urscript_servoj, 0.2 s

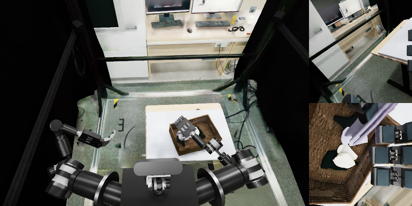R joints 98 -52 -109 -98 8 17 -3, 444 -217 214, 11 -34 -94, -99 5 -13, 11, tips -108 -73 124, -94 -92 116, -65 -104 119, -43 -122 112. L joints -82 -43 -144 93 -99 -135 -27, 418 442 326, 93 1 -37, 1 -100 1, 114, tips -112 41 144, -161 174 130, -136 196 129, -109 215 122. Camera -166 4 1509, 57 0 -82, -3 -100 -2
servoj([1.7118, -0.9147, -1.9093, -1.7172, 0.1352, 0.2944, -0.0442]) # right
rq_move(231) # right
set_thumb([-0.108, -0.073, 0.124]) # right
set_index([-0.094, -0.092, 0.116]) # right
set_middle([-0.065, -0.104, 0.119]) # right
set_ring([-0.043, -0.122, 0.112]) # right
servoj([-1.4393, -0.7544, -2.5060, 1.6152, -1.7197, -2.3604, -0.4795]) # left
rq_move(0) # left
set_thumb([-0.112, 0.041, 0.144]) # left
set_index([-0.161, 0.174, 0.130]) # left
set_middle([-0.136, 0.196, 0.129]) # left
set_ring([-0.109, 0.215, 0.122]) # left

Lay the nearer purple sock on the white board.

servoj([1.6861, -1.1111, -1.8813, -1.6735, 0.0808, 0.3126, -0.1404]) # right
rq_move(232) # right
set_index([-0.160, 0.174, 0.130]) # left
set_middle([-0.135, 0.196, 0.130]) # left
